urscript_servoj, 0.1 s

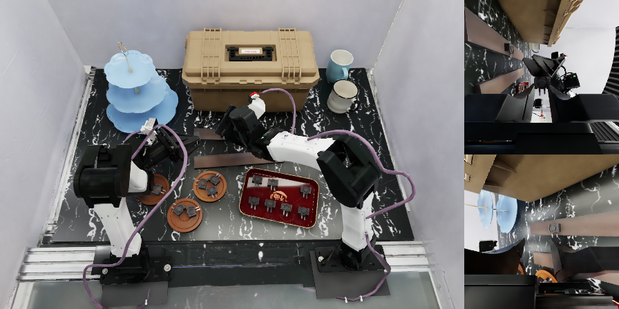R joints 43 114 72 7 16 58, 415 44 90, 77 33 -54, -10 -78 -62, 58. L joints -1 111 29 79 52 -90, 354 139 123, 59 -80 -2, 4 1 100, 30. Camera -164 50 946, 49 -3 -87, -5 -100 0
servoj([0.7502, 1.9835, 1.2645, 0.1141, 0.2728, 1.0175]) # right
rq_move(91) # right
servoj([-0.0148, 1.9386, 0.5070, 1.3763, 0.9154, -1.5672]) # left
rq_move(171) # left

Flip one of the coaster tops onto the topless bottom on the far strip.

servoj([0.7301, 1.9447, 1.1126, 0.4491, 0.1302, 1.1805]) # right
rq_move(90) # right
rq_move(202) # left
